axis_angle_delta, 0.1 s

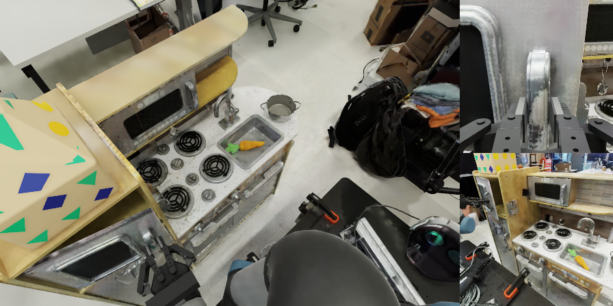R 494 321 380, 97 -10 -22, -10 -100 0, 19. Camera 270 288 1006, 41 -35 -84, -64 -77 0

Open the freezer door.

position: 0.0 0.0 -0.1; gripper: 6.0
